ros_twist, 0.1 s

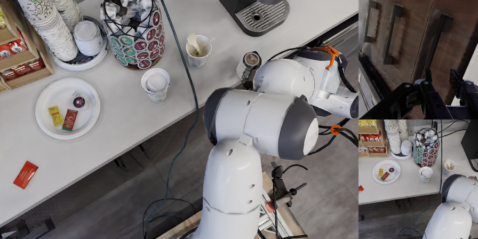R 354 -527 -22, 60 3 -80, 76 28 58, 31. Camera 163 25 1086, 23 -13 -96, -49 -87 0

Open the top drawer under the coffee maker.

twist: {linear: {x: 0.081, y: -0.024, z: -0.123}, angular: {x: 0.27, y: -0.11, z: -0.36}}
gripper: {position: 0.032}
